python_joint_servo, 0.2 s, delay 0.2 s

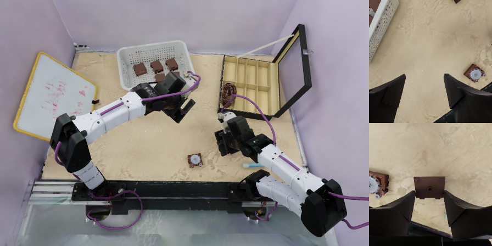R joints 31 51 27 -32 4 6, 183 -206 67, 50 22 -84, 40 -91 1, 56. L joints -49 93 82 -42 -8 -2, 285 13 185, 48 -36 -80, -68 -73 -7, 75. Camera -186 12 975, 46 -4 -89, 0 -100 4
right.servo_j([0.545, 0.894, 0.469, -0.555, 0.067, 0.098])
right.gripper.move(0.056)
left.servo_j([-0.854, 1.630, 1.429, -0.725, -0.134, -0.038])
left.gripper.move(0.075)

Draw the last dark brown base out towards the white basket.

right.servo_j([0.009, 0.894, 0.559, -0.376, -0.488, -0.760])
right.gripper.move(0.015)
left.servo_j([-1.128, 1.649, 1.223, -0.527, -0.001, 0.095])
left.gripper.move(0.076)
